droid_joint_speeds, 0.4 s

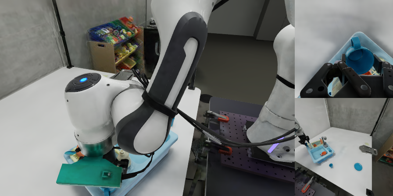R joints 24 35 8 -118 -8 151 115, 493 320 141, -1 1 -100, 97 25 -1, 59. Camera 289 549 640, 26 -78 -57, -95 -32 0

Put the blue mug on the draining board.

[-0.02, 0.00, 0.02, 0.00, -0.02, -0.01, 0.01, 0.79]
